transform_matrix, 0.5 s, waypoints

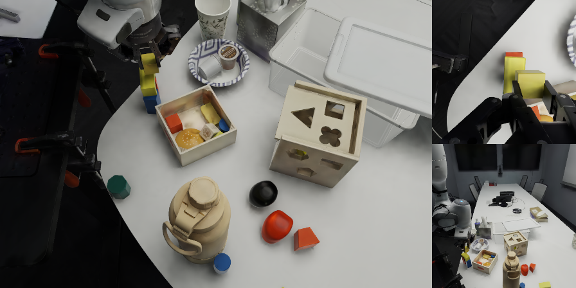R 332 74 143, -3 18 -98, 99 13 0, 30. Camera 432 -387 663, 4 45 -89, 100 -7 1
matrix: -0.124 0.992 -0.026 0.332 0.976 0.126 0.177 0.074 0.178 -0.003 -0.984 0.143; gripper: 0.030

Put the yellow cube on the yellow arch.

matrix: -0.089 0.996 -0.024 0.318 0.981 0.092 0.170 0.071 0.172 -0.009 -0.985 0.124; gripper: 0.000
